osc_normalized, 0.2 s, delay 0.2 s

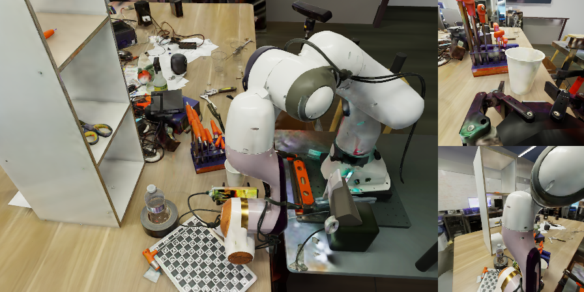R 358 15 61, 8 -96 -26, -100 -9 1, 81. Camera 356 726 943, 7 -71 -70, -100 -9 0

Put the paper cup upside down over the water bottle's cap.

[0.002, -0.011, 0.000, 0.000, 0.000, 0.000, -0.99]
